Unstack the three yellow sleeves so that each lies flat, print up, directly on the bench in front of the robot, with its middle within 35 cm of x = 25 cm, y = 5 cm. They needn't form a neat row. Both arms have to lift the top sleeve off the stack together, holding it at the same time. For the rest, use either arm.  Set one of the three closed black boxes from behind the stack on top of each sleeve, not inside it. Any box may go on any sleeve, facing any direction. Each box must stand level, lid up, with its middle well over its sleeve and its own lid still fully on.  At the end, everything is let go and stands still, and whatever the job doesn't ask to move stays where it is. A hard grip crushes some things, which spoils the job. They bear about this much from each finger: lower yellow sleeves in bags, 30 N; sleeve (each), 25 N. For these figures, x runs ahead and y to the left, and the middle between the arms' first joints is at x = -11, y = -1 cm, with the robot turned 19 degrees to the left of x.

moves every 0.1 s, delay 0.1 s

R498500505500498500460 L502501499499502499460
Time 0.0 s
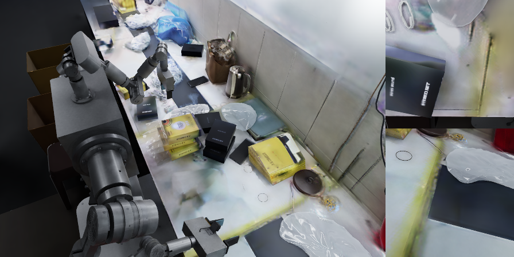C547 R533735335584538538550469419083e420710274 L460733529499600499543500410083e421707516

R495500511499496500460 L504500498499504497460
R491501524497492499460 L508502496498508493460
R488501535497488498474e525502482 L511504495497512490475
R484501547496485498486e538504478 L514506493496516487486
R480501555494482498495 L517507491495520485494
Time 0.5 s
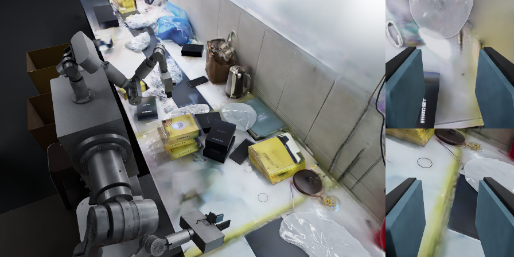C547 R528736353576539551564464432027e432713271 L466736526516598491519488403027e415710517

R479499560495480498500 L517508490494522484500e476510508
R479499561496480498500 L517509490493523483500e475509507
R479500561495480497500e563513506 L515508489494523482500
R478500561495480497500e570511513 L514506487494522482500
R479499560495479497500 L511505485493522483500
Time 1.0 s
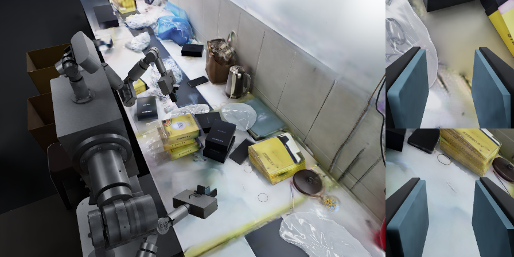C547 R517736382558542570581458459026e456719275 L475739520538588470474479406026e405714520

R479499560495479497500 L509504484493523483500
R480499560495480497500 L506502482494523483500
R479499561495481497500e563497544 L503500479494522483500
R479498561496481497500e567488548 L500498477493522483500
R481498560496480497500 L498497476493523482500
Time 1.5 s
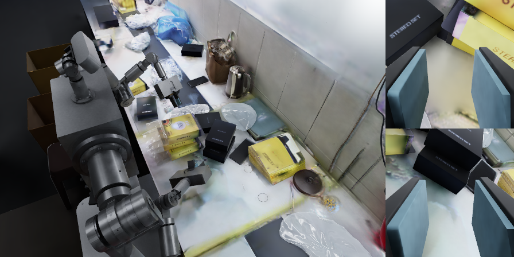C547 R505736418528548583588452499026e490717298 L477740508544566439426488433026e398716521

R482499558495481497500 L496496475494522483500
R481499556495481497500e551467556 L494495475494521484500
R484499548496484497500e542465548 L495495479495518487500
R489499539497488497500 L496496483496514490500
R491500526498491498500 L499496488497509493500
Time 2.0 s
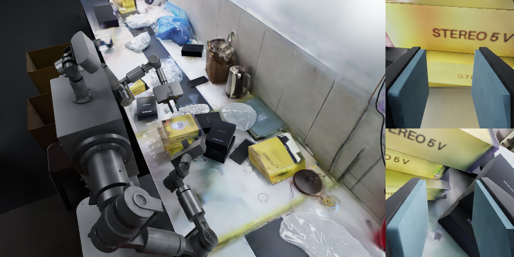C547 R496736442507554584583450526025e510706319 L474739498536550421408503460026e398715521

R495500516499495499500e516479518 L500497493498506496500
R498501506e511486508 L500498497500503498500
L501498499
R500502499 L501498500
R499502499
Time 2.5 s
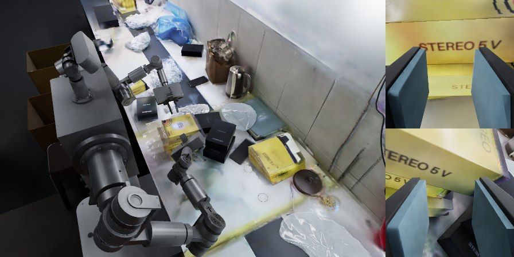C547 R495735446504554584581449529025e515699327 L474739497533548419407506465026e399715521

R499502499
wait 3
R499505503 L502504496
R498509506 L503508493
R496514511e500496511 L505513488499500499500
R495518514500499500500e499495515 L506517484
R496513512 L505513485
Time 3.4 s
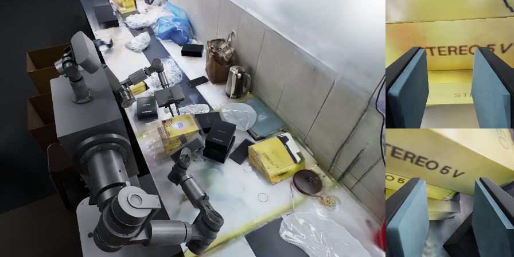C547 R494741450503554584581449530025e514699330 L477743492534547419407507465026e400717518

R496508510 L504507488
R496504509 L503504491
R497502507e505489511 L502503492
R498501504e507488508 L501501496
R502500502
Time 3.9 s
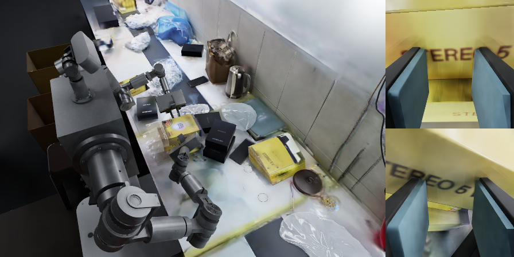C547 R492744454503555584581449530025e513698334 L478746488534547419407507465026e400718515

hold
hold
hold
R500493500 L500494499
R500487500 L501488498
R504484488 L505484486
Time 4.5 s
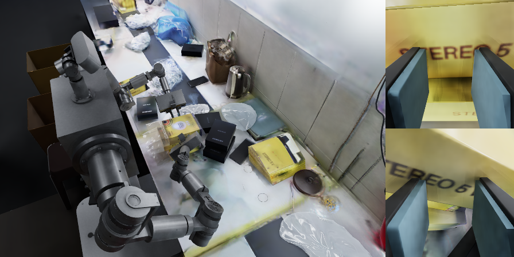C547 R492742454503555583581449530025e516696332 L478745488534548419407505464026e401719513

R508482476 L508482475
R515490461 L513490460
R518498451 L517499449
R520503446500500501500 L517501444
R520503445e510490442 L517500444499500500500
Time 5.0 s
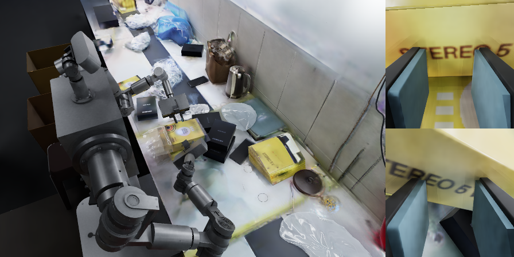C547 R500738433503555584580449531025e522692314 L486741467534548419407506464026e405721502

R520502446e506486442 L517500444
R520502446500499500500 L517500444
R520502446 L517500444499500500500
R519502446 L517500443e506500481
R518504445 L515501443500500500500e506499487
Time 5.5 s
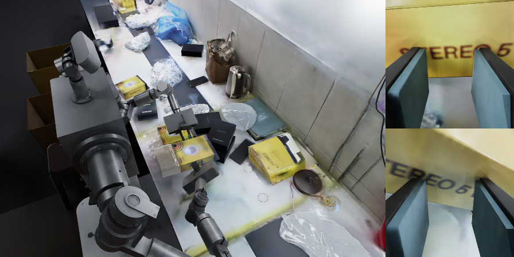C547 R511739402502555584580449531025e519685281 L497741436536548420407507463026e411722484

R517505445 L512504444
R513508445e476485450 L509506444
R509512445499500500500e469489453 L506509444499500500500e503499481
R503517446 L501514445e499501487
R498519449 L496519447
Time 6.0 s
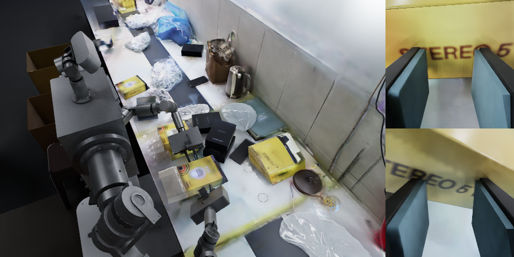C547 R516744376501555584579449532025e506681258 L501746410536548420408507462026e413722475

R493523450 L491521449
R490526451 L489522450499500500500e493501484
R488526453e453509478 L488523450e497501492
R487526454500500501500e454509482 L487525452
R489526464 L489523463
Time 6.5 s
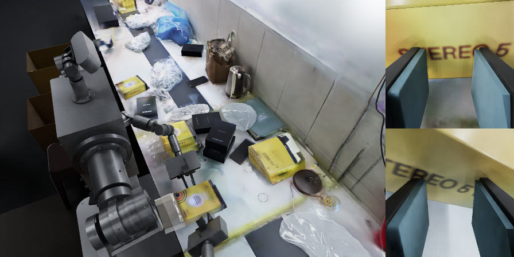C547 R512756350501555583579448533025e485684244 L497758384537547420408507461026e412721468

R492523475 L492521474
R495519485 L496519484
R497517492 L497517490
R498516497 L498517495
R498517499 L499517497
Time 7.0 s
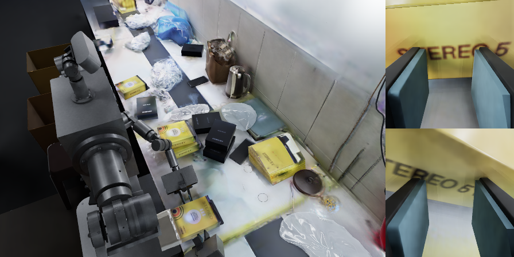C547 R510767342501555583579449533025e474690243 L494769376536547420408506462026e416719467

R499515500 L500514498
R499512501 L500512499
R499506502 L500507499
L499502500
hold
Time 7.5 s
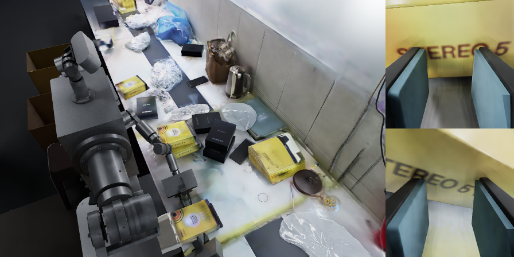C547 R509772342501555583579449533025e471695246 L494774376536548420408506462026e419718468

hold
hold
R502497496500500501500 L499497504
R504494491500501502500 L497495509
R504486493501509507500 L499483515e483511506
R502479496502516512500e479492490 L501473520e483511508
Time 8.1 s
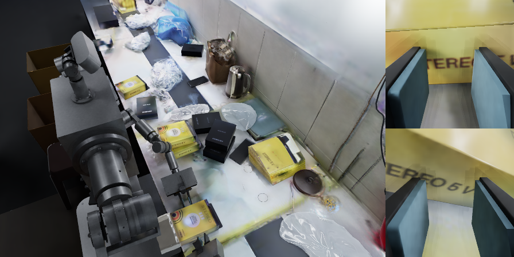C547 R510768340503554584584453527025e469692244 L493770378535548419407506464026e417720471

R500475497502520515500e476488488 L505460526
R501472498502523517500 L505452531
R497471504502523518500 L503455540501499499500
R496471511502523517500 L499461548
R490481535501516512500 L493475555502500499500
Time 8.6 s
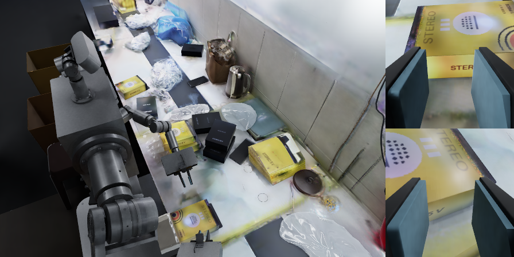C547 R510753344523555580597483484025e467689242 L493746399536547420408507462026e410723486

R484492556501509508500 L490486560e484503538
R484494564501506505500 L487495562502499500500e479503537
R485495565501505503500 L485499562
R485495566502504503500 L484502562502500500500
R484496567502504504500 L485502563503500500500
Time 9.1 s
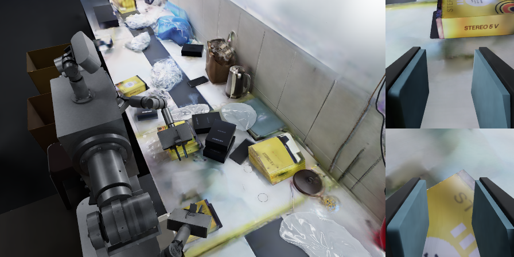C547 R503752373527557577596492473025e476701255 L486744428536549421408507462025e402722505

R483495567502504504500 L485500563503499500500
R483495568502504504500 L485500562503499500500
R483495568502504504500 L485501562
R483495567502504503500 L485501563502500500500
R487495565501500503500 L485501564503499500500e477483529
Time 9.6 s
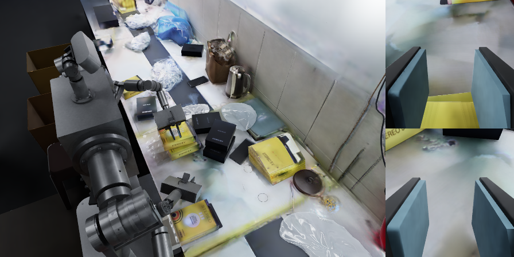C547 R495751407530558576593499464025e480720289 L478743461537552423408509463025e391715527

R490496563501495502500 L485501563503499500500e478484524
R495496560501489500500 L484503560503499500500
R497497558501485500500 L485504560504499500500
R501497551500486499500 L485512547506499500500
R501497545500488499500 L487520535509499500500
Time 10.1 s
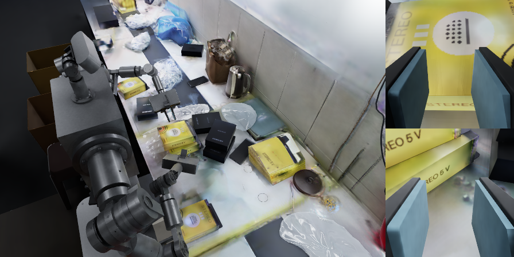C547 R491751437513559580599501483025e488721316 L470746492538558428408513462025e381707538

R501497531501492499500 L490518520507500500500
R501498518500495499500 L493512511504500500500
R500500508 L497506504
R501499503 Le499504496
hold
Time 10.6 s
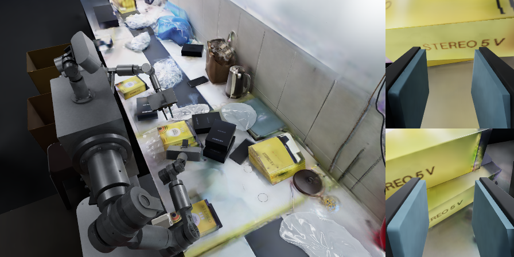C547 R491750446506559581600501492025e495716326 L467751497538563432408515463025e377705540

hold
hold
hold
R498504504 L502504498
R497508507 L504508497500501500500
R495514513 L507514493500503500500
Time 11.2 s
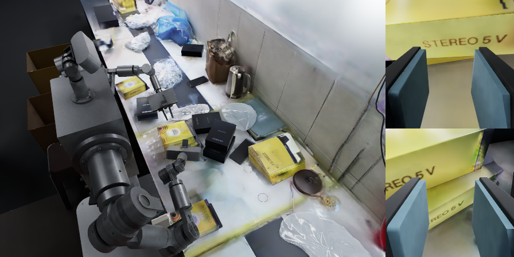C547 R491752448506559581600500492025e494716327 L467753496537562431408515464025e378707538

R494518517 L510518491500503500500
R494514514 L508513490
R495508511 L505507491
R497504509 L504504492500501500500
R497502508 L503502492
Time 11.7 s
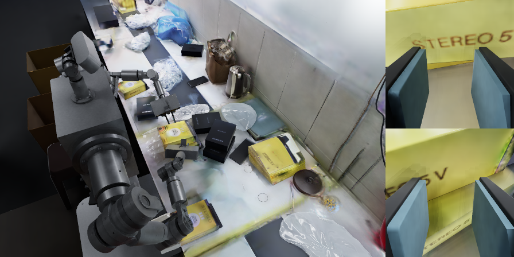C547 R488758455506559581600500492025e490717333 L471759492535562430407515467025e383709536

R498501505 L502500496
hold
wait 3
R499499501 L500500499
R500494501 L500495499
R500489500 L500490499
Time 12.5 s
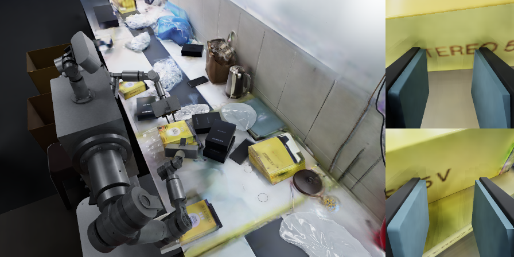C547 R488758456507559580600500492025e490716333 L471760492535563431407515466025e384710535

R506484491 L505485490500498500500
R513481483 L510481481501497499500
R523489470501499500500 L516489466500495499500
R530498460 L521498456500493500500
R533502456500499500500 L522501450499493500500
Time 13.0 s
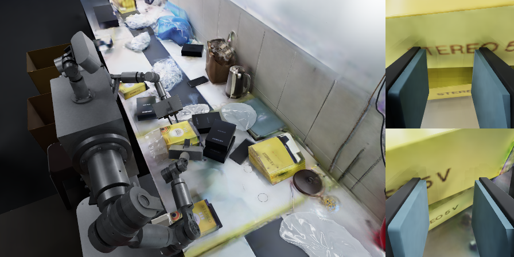C547 R497752444506558581600501493025e498714322 L478754479540564435410515459025e386713529

R532502457e529485456 L522500449499493499500
R533502457e528480456 L522500449499493500500
R534503455499499499500 L523500448498493500500
R534504456 L525500449499493500500e517518446
R535504457500499500500 L525500449499493500500
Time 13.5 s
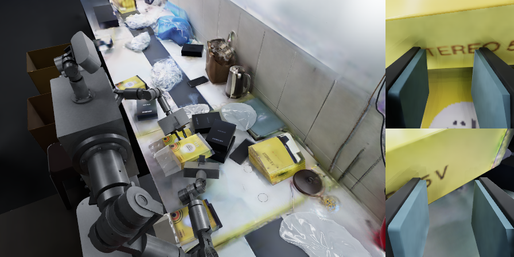C547 R516754419504558581600500495025e513703299 L492756451550565442417516446025e396724505

R538505461 L529502453498492499500
R541506464499499500500 L532504457499492500500
R544508470e526460487 L535505462499493500500
R548509474500499499500 L539506466499494499500
R548510479 L540508473500494500500e531488482
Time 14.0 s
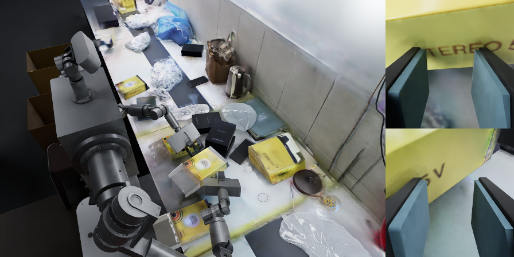C547 R536757404502559581600501497025e522689290 L508760433557564449425516436025e406725485

R548511484 L541508478500494500500e534485490
R537513490500499499500 L533511485500496499500
R526514493 L523513489500497499500
R515515496 L514514493
R509515498 L509513495e512493509
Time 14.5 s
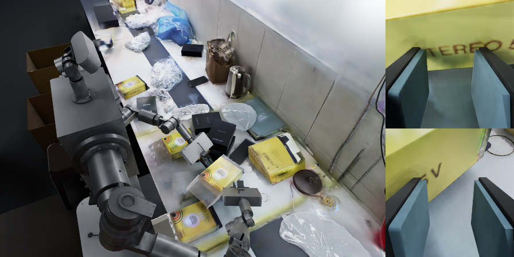C547 R554765398502558581600500498025e527682297 L523768425561564453430515430025e418720478

R504516499e493516506 L505515498e510495514
R501517500e491519505 L503516500501500500500
R499516500 L501514500
R499513500 L501511500
R499507501 L501506500
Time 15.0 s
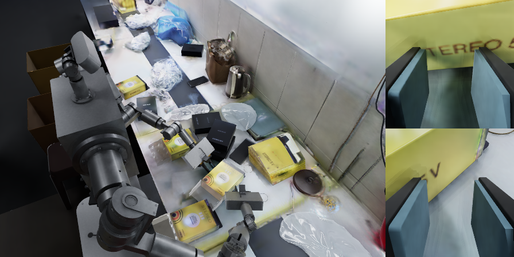C547 R555772398502558581600500497025e525687299 L524774425561564453430515430025e420718480

R499501501 Le502499506
Le501500506
hold
hold
hold
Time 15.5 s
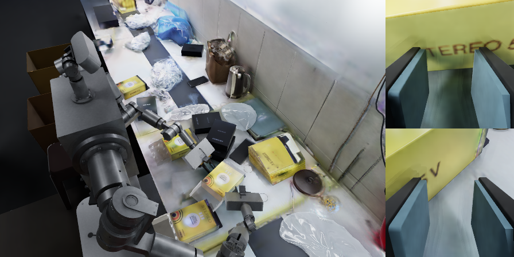C547 R555772398502558581600500497025e525687299 L524774425561564453430515430025e420718481

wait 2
R502498498 L496497504
R505495494 L492496507
R506480494499508500500 L485487513
R506466496499515500500 L479479518
R494456502501518501500 L473474527
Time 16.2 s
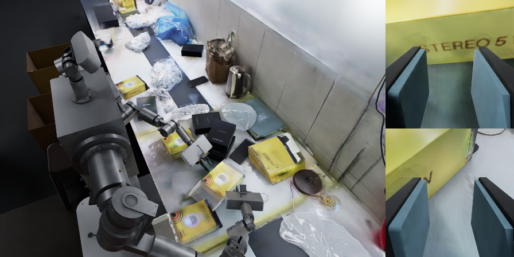C547 R556764396510559580599500488025e522689294 L518768429561563453430515430025e415720488

R484455507501520501500 L469471536499501500500
R463472518501513501500 L471480547499504501500
R447491527501506501500 L474489555499506502500
R440500531501503501500 L478496561500506502500
R441500531501503501500 L480499562499506502500e484480554
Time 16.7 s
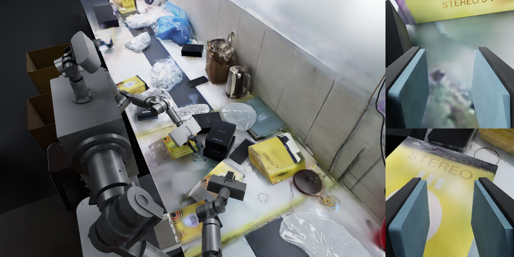C547 R537753406527559576594499467025e507705289 L503759453556563446424512436025e405718512

R441500531501503501500 L481500563499506503500e485477549
R442500532 L481499562499506503500
R449506537501495501500 L481500563499506502500
R457511540501490501500 L481500563499506502500
R469516542501485500500 L474505550499508503500
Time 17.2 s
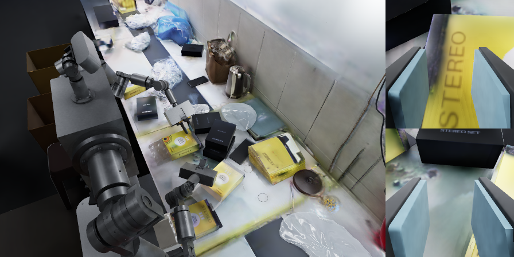C547 R508756426521558578597501474025e497716306 L491759487543564436415506448025e398706536

R475520545501481500500 L467510537498509504500
R483518539500482499500 L465515519498509505500
R485515534500484499500 L467517507498509504500
R491510523501489500500 L477512502498507502500
R495505514501494500500 L486507500499504502500
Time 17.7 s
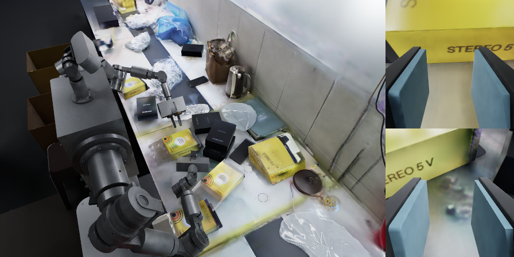C547 R499764443499557582600501500025e503712319 L475766494529564429408498461025e395702541

R498503506 L493503500
R499500502 Le498504497
Le498504497
hold
hold
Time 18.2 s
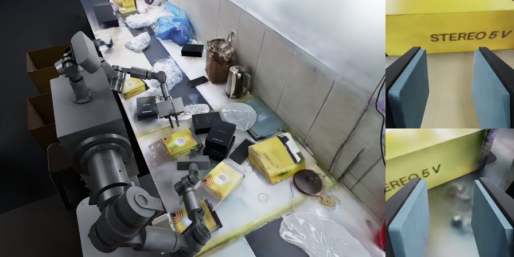C547 R499765444498557582600501502025e503711323 L474766494528564428407498462025e393703540

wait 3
R499504503 L500504496500498500500
R499509506 L500508492500496500500
R497514511 L498513485500495500500
R496517515499500499500 L498516481500494500500
R494512514 L499513483499496500500
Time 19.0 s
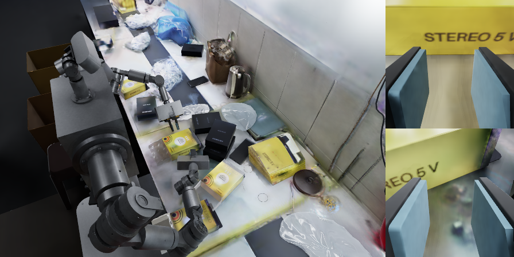C547 R498771449498558582600500502025e500712327 L473772488533564431411497454025e391706538

R494507510 L501507487500498500500
R496504508 L502504491
R496502508 L502502492
R497501505 L502501496
hold
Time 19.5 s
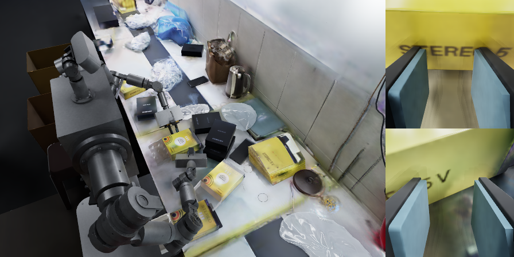C547 R497772452499558581600500502025e498712332 L474774485534565432412498453025e389708536

hold
hold
R499495500 L500495500
R499490500 L500490500
R488489506 L488489505499499500500
R477489513 L475489511500498500500
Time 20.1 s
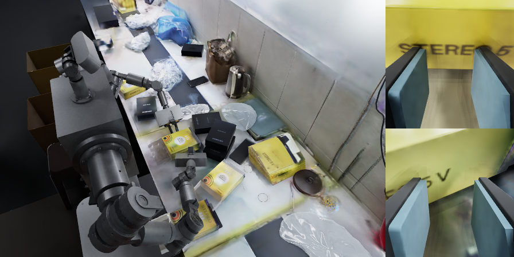C547 R496770453499559581600499502025e496713333 L473771486535564432412498453025e386707538

R466493518501498501500 L465495515500498501500
R463497520 L461499517500497500500
R463498520500498500500 L461501517
R464498520 L462501516500498501500
R473503514 L473505512e473496499
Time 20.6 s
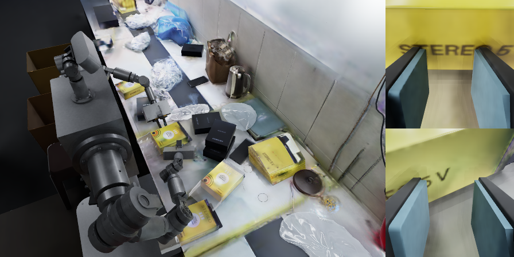C547 R478768463497558581600499505025e488714340 L454769494538565434414498449025e369702543

R481508509501499501500 L482510508500499500500e482502494
R491510504 L492510503
R496510502 L497510501
R499506501 L500506500
hold
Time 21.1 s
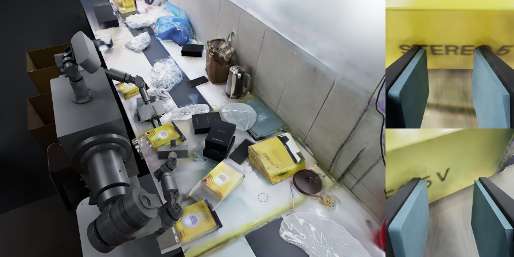C547 R473772465496558582600499506025e481716344 L449774497538565434415497448025e363702542

hold
hold
R502498496 L498497504
R505496492499501501500 L496495508
R512485489495510502500 L505481511
R519475488492519503500 L513469512
